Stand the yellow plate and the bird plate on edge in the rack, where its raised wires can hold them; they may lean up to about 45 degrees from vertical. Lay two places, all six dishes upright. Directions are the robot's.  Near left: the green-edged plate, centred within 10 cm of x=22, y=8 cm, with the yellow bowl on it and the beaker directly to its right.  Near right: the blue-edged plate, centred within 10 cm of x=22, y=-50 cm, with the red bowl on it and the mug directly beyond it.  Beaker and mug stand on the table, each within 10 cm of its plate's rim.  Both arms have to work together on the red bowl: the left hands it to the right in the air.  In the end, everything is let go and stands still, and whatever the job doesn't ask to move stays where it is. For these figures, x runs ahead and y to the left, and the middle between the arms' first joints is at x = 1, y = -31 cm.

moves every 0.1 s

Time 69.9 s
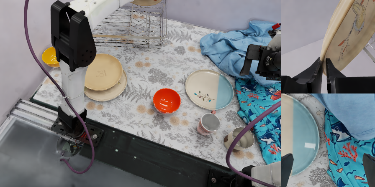C560 R605636352513582556598500478091 L498590436507540591487591461005

L487430496519498487496
L489432495519498487496
L491441496517498489496
L493455499513498491496
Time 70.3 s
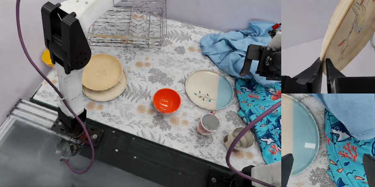C560 R605636352513582556598500478091 L496577433509530595494595471005

L497473503509498493496
L501489506505499496496
L504498506502500498496
L505503505
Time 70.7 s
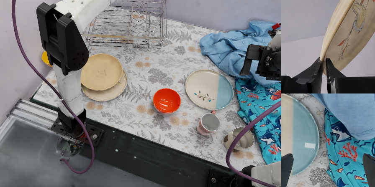C560 R605636352513582556598500478091 L495571433508523597498597477005

L505505504
L505507504
L505509504
L505510504
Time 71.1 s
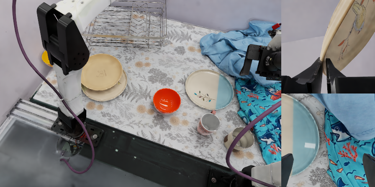C560 R605636352513582556598500478091 L495570434508522597499598478005

L504509503
L503506501
L501502499
hold
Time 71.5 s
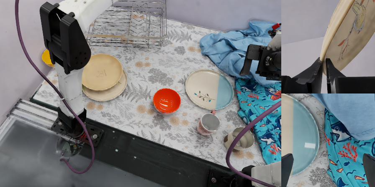C560 R605636352513582556598500478091 L496572435508523597498597477005

hold
hold
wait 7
L501495503505500496496
L503490508510501493496
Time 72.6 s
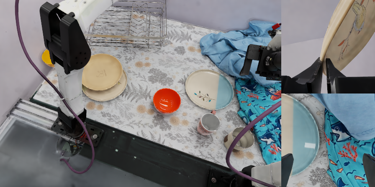C560 R605636352513582556598500478091 L496572435509522597499597478005

L503500515514501490496
L501510520517501489496
L495530520514500491496
L490541518512499493496
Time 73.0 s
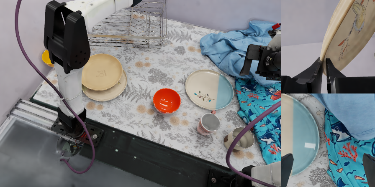C560 R605636352513582556598500478091 L497580439510516598504599484005

L489542514509499496496
L492539511507500497496
L497528509506500498496
L501523509504501499496
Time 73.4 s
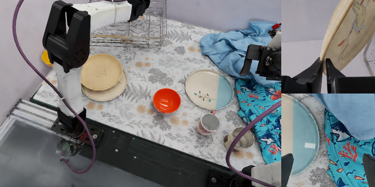C560 R605636352513582556598500478091 L493595442508514599504599485005

L504520509
L504521508501501501496
L503521507
L502520507
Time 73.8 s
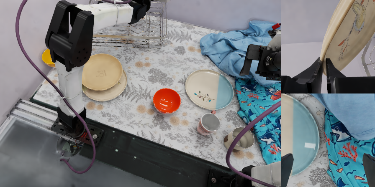C560 R605636352513582556598500478091 L494598443509513599505599487005

L501517506
L501515505
L500513504
L500513504
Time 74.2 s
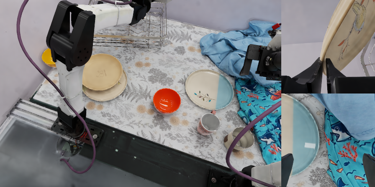C560 R605636352513582556598500478091 L494599443509513599505599487005

L500513504
L500513504
L500512504
L500509503
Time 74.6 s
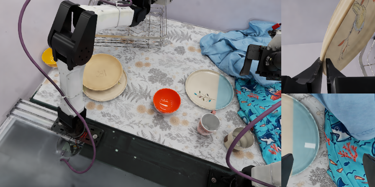C560 R605636352513582556598500478091 L494602444509513599504599486005

L501503501
L501497500
L500494499
L500495499
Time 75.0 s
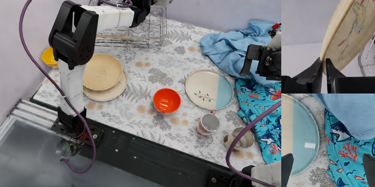C560 R605636352513582556598500478091 L494603445509513599504599487005

L500496499
L500497499
L500497499
L500497499
L500497499
L500497499
L500501499498499501496
L499504498498498502496
L500510499496498503496
L501517500495498503496
L501524501494498504496
L502531503493498505496
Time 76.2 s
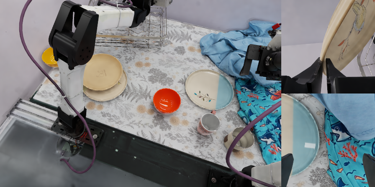C560 R605636352513582556598500478091 L494604445509514599503599486005

L503534506495498504496
L503536508497498503496
L502538508498498501496
L500538508
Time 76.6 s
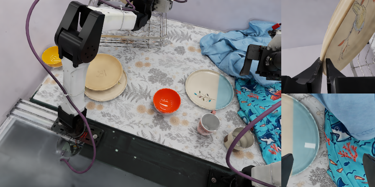C560 R605636352513582556598500478091 L495612446509518598501598482005

L499540509
L499543511
L498539512499498501496
L496534510
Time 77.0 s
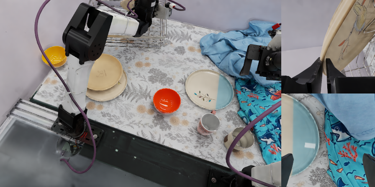C560 R605636352513582556598500478091 L496622449508517598501598482005

L495522507
L495517505
L496519504497499502521
L497521504496500502521
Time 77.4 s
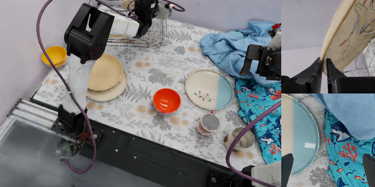C560 R605636352513582556598500478091 L496622450508514599502599485015

L497522504496500502532
L498528503493500504515
L497530492491498505510
L496531482489496505500
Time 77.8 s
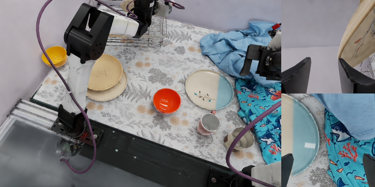C560 R605636352513582556598500478091 L496619450508509599505599490038

L498524455488495505500
L499517431487495505500
L502512408486497502500
L502511398486499500500
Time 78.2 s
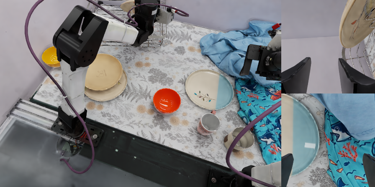C560 R605636352513582556598500478091 L496617436506512599504599488038

L490540395477498500500
L480572395467497501500
L475596403458494501500
L472608408453492501500
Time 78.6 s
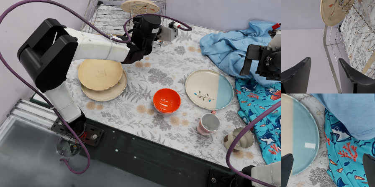C560 R605636352513582556598500478091 L498619404514526596516595472038

L467607415450486502495
L461604417448481503495
L452593415449475505493
L446577412451470506500
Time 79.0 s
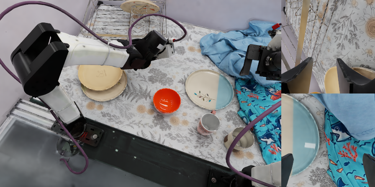C560 R605636352513582556598500478091 L494638387509555583526579445033

L442557410456466508495
L437544409459463512500
L436534415465464516500
L437526423469466518500
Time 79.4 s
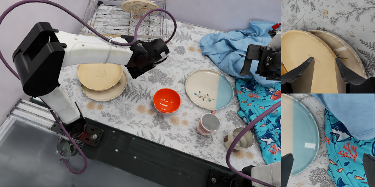C560 R605636352513582556598500478091 L486648368493579561550555434029

L440522437475472520500
L444518449480478521500
L451515461484485520500
L457513469486490519500
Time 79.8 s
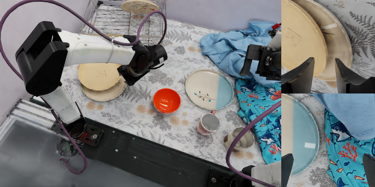C560 R605636352513582556598500478091 L480651359483585550561549438029

L461511473488493519500
L462511475488495519500
L462510475488496520500
L462510476488496520500
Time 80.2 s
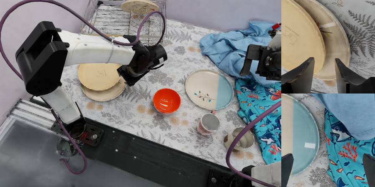C560 R605636352513582556598500478091 L480652359482585549562548439029

L462510475488497520500
L463510475488497520500
L464508477489497519500
L467504479490498517500
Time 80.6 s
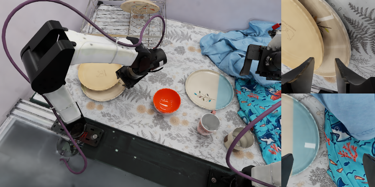C560 R605636352513582556598500478091 L478654357477586545561549438029

L471500483492499514500
L477496486494500511500
L482496489495500509500
L486496492496500507500
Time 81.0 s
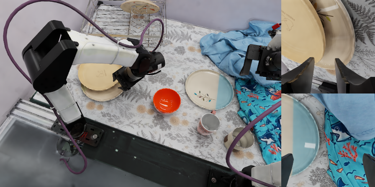C560 R605636352513582556598500478091 L473655354469586541558551437029

L490496495497500505500
L494497497499500503500
L498498499
hold
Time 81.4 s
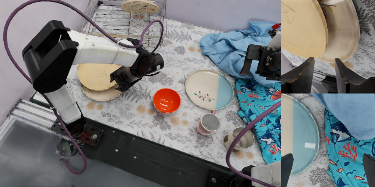C560 R605636352513582556598500478091 L471654353466586539556552435029

L501499502
L501499502
L502499502
L502499502
L502499502
L502500502
L501499502
L501500502
hold
R495507479490489496494 L505509509505501497500
R490514458480479493494 L508518516509501496500
R482516432470464489479 L500527519508501498500
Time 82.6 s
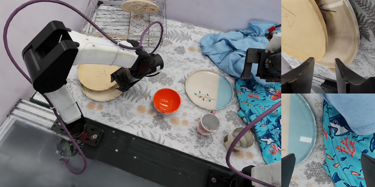C560 R604638347511586550599495487084 L471656354467584542557553437029

R475514413465453488483 L491532519504502501500
R471508402464445489470 L486530516501501503500
R471503398464441491482 L484525513499501504500
R477502406468443494472 L492515509500502502494
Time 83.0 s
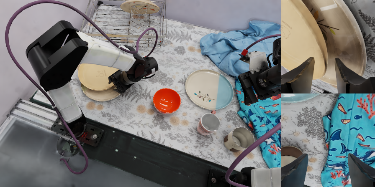C560 R596640324502597525592489537050 L467664358465583543557555439028

R480504413470446496484 L497509506500503501494
R486508429475458498482 L499505504500503501473
R489509443480468500493 L498504503499502502477
R494509461486480500494 L497504502499502502486
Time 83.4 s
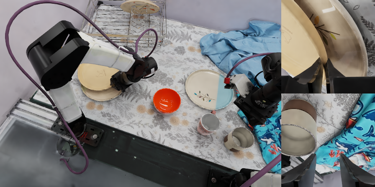C560 R592642306498600505570498571031 L467665359465582545556556439004

R497509473490488500500 L497505500
R498505482493493500500 L492492499498501505500
R498503486495495500500 L487478499498501508500
R498501488496497500500 L501453511509491495497
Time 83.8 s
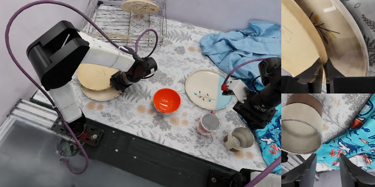C560 R592643304498600501565500576030 L466664359464582544554557438004

R498501488496498500500 L517430525521481482497
R498500488496498500500 L537409545535471463497
R498500488496498500500 L550397559545465451497
R498500489496499500500 L549394562546461443497
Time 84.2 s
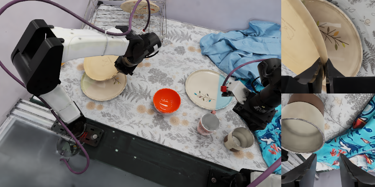C560 R591643302498600500564501577030 L478645369480580556583544467004

R499500491497499500500 L546395562544459439497
R500500494 L543388561543460433497
R500500497 L542378562543461428497
L537362559544463422497
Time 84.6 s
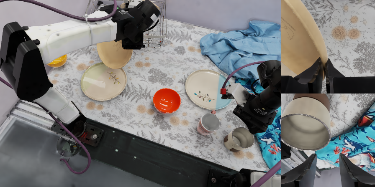C560 R591643300498600498564503577030 L488627381495569572600504504004

L531349556544465417497
L520337548545469412497
L511327540546473408497
L497329528546479409497
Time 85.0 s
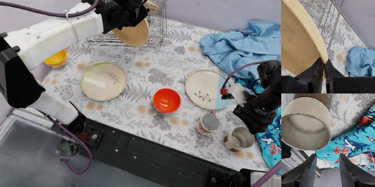C560 R591643300498600498564503577030 L497597396508540591569432524004

L487332517547483410497
L481376506540488426497
L480420498532492441497
L484455494523496460497
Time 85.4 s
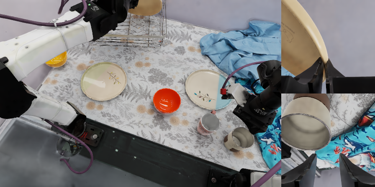C560 R591643300498600498564503577030 L494581401507513599522403511004

L490470494517498472497
L493456494517500477497
L494440493519500478497
L495430493520500478497
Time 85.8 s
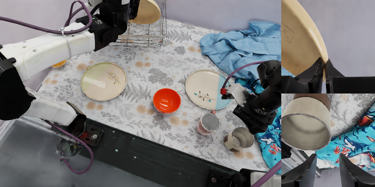C560 R591643300498600498564503577030 L493589401506515599518403514004

L495430493520500479497
L495433492519501480497
L495436492518501481497
L495439492517501482497
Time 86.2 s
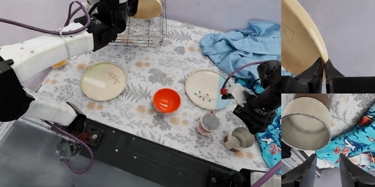C560 R591643300498600498564503577030 L493583401506509599511401508004

L496447494515501485497
L499460497512501488497
L501472500508501492497
L502480501506501495497
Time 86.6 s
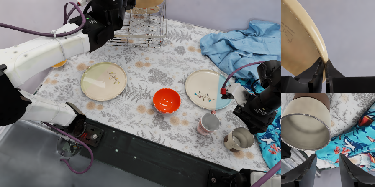C560 R591643300498600498564503577030 L492575399507500600502400500004

L502485501504500497497
L503489501503500498497
L503496501
L503502501
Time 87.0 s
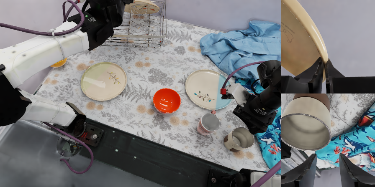C560 R591643300498600498564503577030 L491570399506495600498400495004

L503508502
L503509502498501502497
L503508501
L502506500
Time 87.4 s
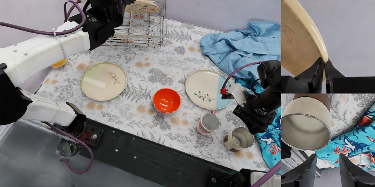C560 R591643300498600498564503577030 L492570400506495600498400495004

L501505500
L500505500
L500505500
L501505500
L501498502504501497497
L502491504509501493497
L501502510513502491497
L500515515515502490497
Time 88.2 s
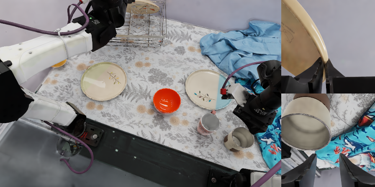C560 R591643300498600498564503577030 L492570402506489599493401489004

L495542519512502493497
L492558519509501496497
L492561513505502499497
L491554508503502500497
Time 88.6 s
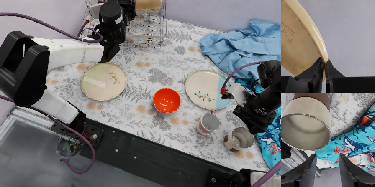C560 R591643300498600498564503577030 L490594409504489599495401490004

L495535504503502500497
L498520502503502499497
L501508501503502499497
L502505500503502499497
